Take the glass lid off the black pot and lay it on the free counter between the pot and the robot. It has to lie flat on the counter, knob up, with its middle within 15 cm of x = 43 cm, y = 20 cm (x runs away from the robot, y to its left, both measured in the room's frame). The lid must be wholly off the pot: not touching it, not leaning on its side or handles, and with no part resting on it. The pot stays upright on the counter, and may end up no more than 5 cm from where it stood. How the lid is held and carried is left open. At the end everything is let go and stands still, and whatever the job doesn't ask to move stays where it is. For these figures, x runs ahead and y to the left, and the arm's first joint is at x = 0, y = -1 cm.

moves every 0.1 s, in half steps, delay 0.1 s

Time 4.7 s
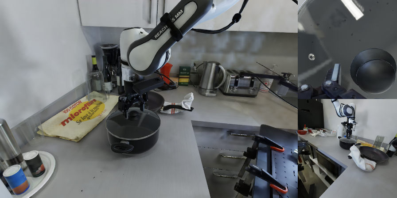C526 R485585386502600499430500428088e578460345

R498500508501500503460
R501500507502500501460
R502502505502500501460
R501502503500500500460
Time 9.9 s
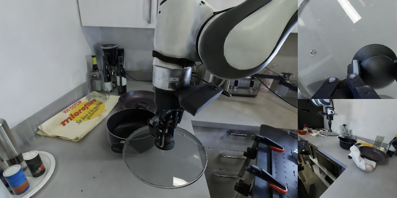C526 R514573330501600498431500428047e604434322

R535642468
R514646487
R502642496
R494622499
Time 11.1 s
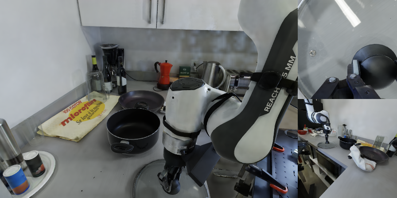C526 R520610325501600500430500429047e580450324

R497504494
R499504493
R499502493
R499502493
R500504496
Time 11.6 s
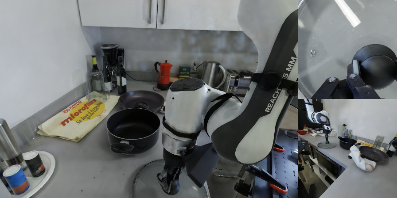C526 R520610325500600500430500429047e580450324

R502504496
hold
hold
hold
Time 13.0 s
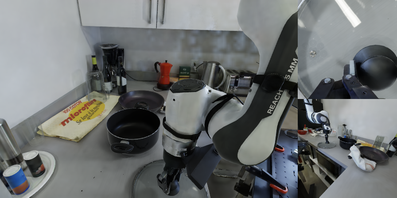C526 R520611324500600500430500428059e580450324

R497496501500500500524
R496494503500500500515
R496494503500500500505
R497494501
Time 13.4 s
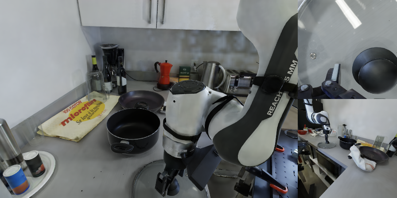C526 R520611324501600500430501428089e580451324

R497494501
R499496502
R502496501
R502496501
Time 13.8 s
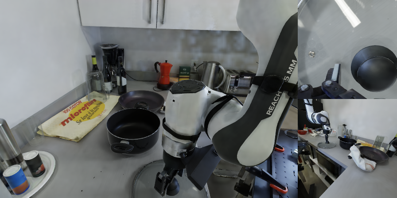C526 R520611324500600500430500428088e580451324

R502496501
R502496501
R504474502
R504450502
R506408501
R510372498
R515358497
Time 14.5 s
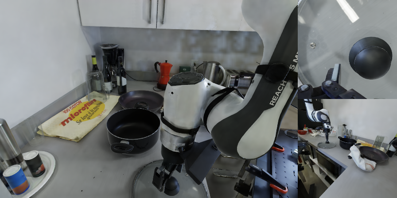C526 R517602325500600501430501429088e586445323

R520356497
R523400499
R524446497
R524484497
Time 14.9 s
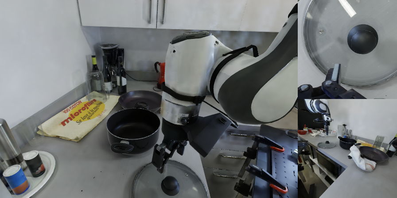C526 R517585325499600502430501429088e597437322

R520504497
R514508498
R510506498
R505504498
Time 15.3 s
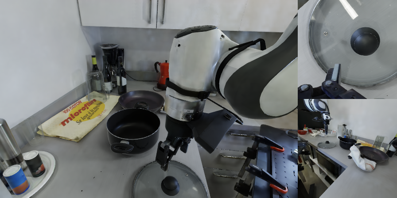C526 R519584325500600501430501429088e600435321

hold
hold
hold
hold
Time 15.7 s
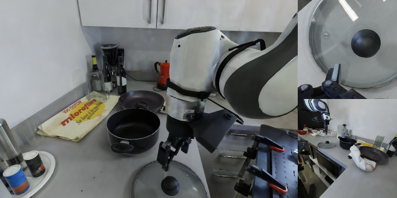C526 R520584325501600500430501428088e600435322

hold
hold
hold
hold
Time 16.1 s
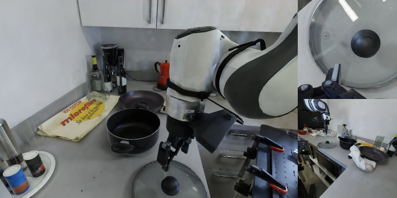C526 R520584324501600500430500428088e600435322

hold
hold
hold
hold
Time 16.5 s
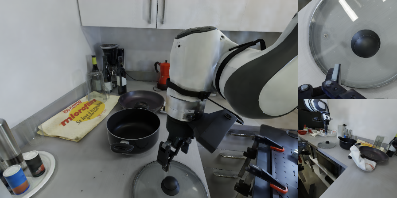C526 R520584324501600500430500428088e600435322

hold
hold
hold
hold
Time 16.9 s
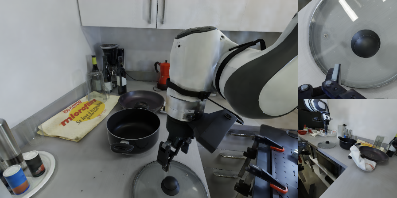C526 R520584324501600500430500428088e600435322

done
